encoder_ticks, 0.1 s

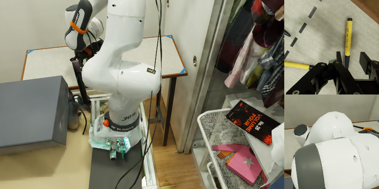R joints 77 28 34 -138 -38 156 11, 426 223 14, -1 0 -100, -69 73 1, 38. Camera -564 -47 932, 65 -2 -76, -3 -100 0
2928,2366,2434,481,1618,3823,2171,38

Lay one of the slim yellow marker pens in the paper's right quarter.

2941,2378,2421,486,1604,3831,2184,38
